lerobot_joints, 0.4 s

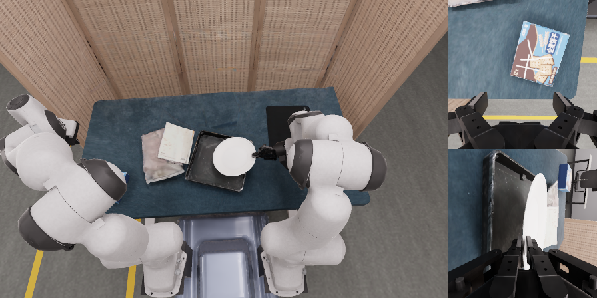R joints -9 10 -2 -145 70 116 73, 420 -155 125, 8 85 -53, 6 53 85, 5. L joints 12 -4 31 -127 3 123 84, 376 607 264, 0 0 -100, -100 -5 0, 85. Camera -126 -23 1209, 47 1 -88, -1 -100 -2
{"right_j1.pos": -9.0, "right_j2.pos": 9.9, "right_j3.pos": -2.5, "right_j4.pos": -145.4, "right_j5.pos": 70.4, "right_j6.pos": 116.0, "right_j7.pos": 73.2, "right_grip.pos": 6, "left_j1.pos": 11.8, "left_j2.pos": -4.0, "left_j3.pos": 30.8, "left_j4.pos": -126.8, "left_j5.pos": 2.5, "left_j6.pos": 123.5, "left_j7.pos": 83.9, "left_grip.pos": 100}

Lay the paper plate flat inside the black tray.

{"right_j1.pos": -4.9, "right_j2.pos": 13.5, "right_j3.pos": 1.8, "right_j4.pos": -144.9, "right_j5.pos": 80.3, "right_j6.pos": 122.5, "right_j7.pos": 71.0, "right_grip.pos": 0, "left_j1.pos": 11.8, "left_j2.pos": -4.0, "left_j3.pos": 30.8, "left_j4.pos": -126.8, "left_j5.pos": 2.5, "left_j6.pos": 123.5, "left_j7.pos": 83.9, "left_grip.pos": 100}
